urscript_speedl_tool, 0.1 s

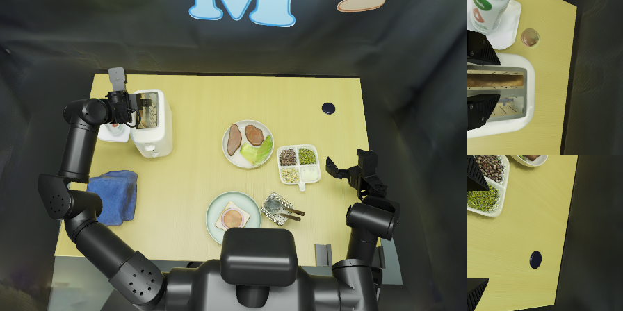R 375 1124 455, -21 58 79, 96 -1 26, 108. L -362 1069 634, -5 87 49, 99 0 11, 40. Camera 1256, -1 93 37, 100 1 0

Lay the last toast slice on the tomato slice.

speedl(in_tool([0.000, 0.000, 0.000, 0.00, 0.00, 0.00]), a=5) # right
rq_move(0) # right
speedl(in_tool([-0.005, -0.001, 0.002, 0.00, 0.00, 0.00]), a=5) # left
rq_move(238) # left
